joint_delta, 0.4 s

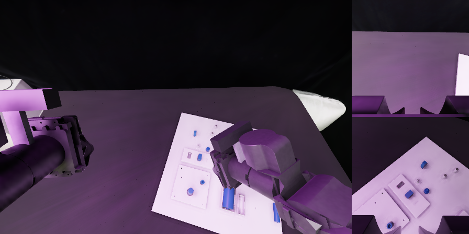R joints 27 82 54 -22 -2 0, 309 -84 101, 55 33 -77, 48 -88 -4, 28. L joints -1 72 72 -42 -1 0, 335 248 232, 74 0 -67, 0 -100 0, 25. Camera 208 49 547, 54 -3 -84, -5 -100 0

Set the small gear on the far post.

R392602612378496483501 L500500500500500500499
